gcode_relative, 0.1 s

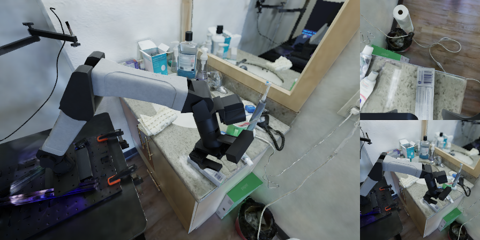R 433 -253 65, 18 -36 -92, -95 -32 -6, 72. Camera 205 -445 518, 37 61 -70, 86 -51 1

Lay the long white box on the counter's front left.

G91 G1 X-1.2 Y-0.3 Z-5.2 A0.3 B0.6 C-0.1 S72.1
